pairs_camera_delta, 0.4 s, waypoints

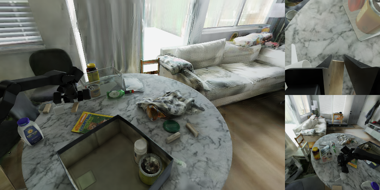R -396 38 842, -17 45 87, 96 -14 26, 20. Camera 562, 1 -82 -57

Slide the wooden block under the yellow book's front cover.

position x=+2 y=-10 z=-9 rotation rx=+0.4 ry=+0.0 rz=-0.4 grip=-8
